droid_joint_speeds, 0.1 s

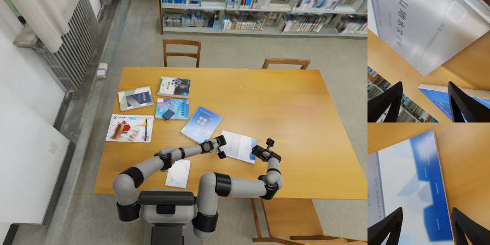R joints -30 75 -45 -65 100 28 -15, 413 -555 64, 57 6 -82, -40 -85 -34, 55. L joints -41 -30 -79 -38 -63 7 -33, 481 -314 71, 51 -43 -74, -12 82 -56, 53. Camera -117 -45 1287, 52 -1 -85, 2 -100 2

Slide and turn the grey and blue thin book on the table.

[0.17, -0.22, 0.08, 0.23, -0.16, -0.13, -0.08, 0.38, 0.55, -0.56, 0.43, 1.10, -0.84, -0.25, 0.45, 0.39]
